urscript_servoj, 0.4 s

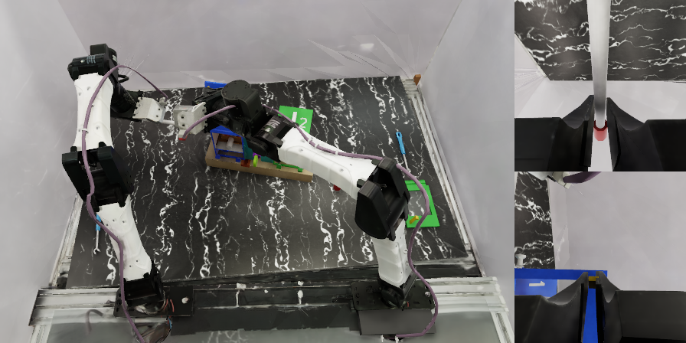R joints 50 115 106 -2 1 -71, 423 150 328, 64 74 -20, 36 -6 93, 9. L joints 9 126 133 -83 6 111, 472 401 198, 25 -6 -97, -94 21 -26, 10. Camera -184 18 967, 51 1 -86, -2 -100 -3
servoj([0.8794, 2.0091, 1.8423, -0.0373, 0.0259, -1.2447]) # right
rq_move(230) # right
servoj([0.1622, 2.1942, 2.3145, -1.4531, 0.0992, 1.9360]) # left
rq_move(225) # left

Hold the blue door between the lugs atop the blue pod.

rq_move(255) # right
servoj([0.1482, 2.1778, 2.2817, -1.4404, 0.0907, 1.9231]) # left
rq_move(255) # left
